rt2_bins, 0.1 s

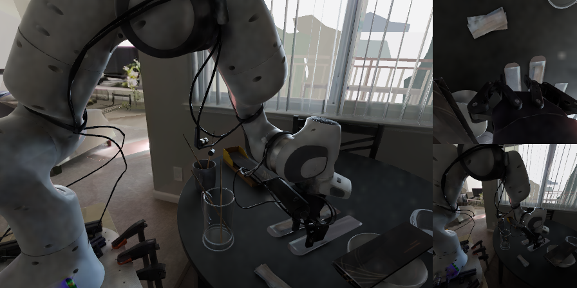R 561 -185 46, 0 0 -100, 28 96 0, 60. Camera 52 -504 562, 51 76 -39, 83 -56 1

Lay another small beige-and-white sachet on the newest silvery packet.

0 123 125 129 128 128 113 83
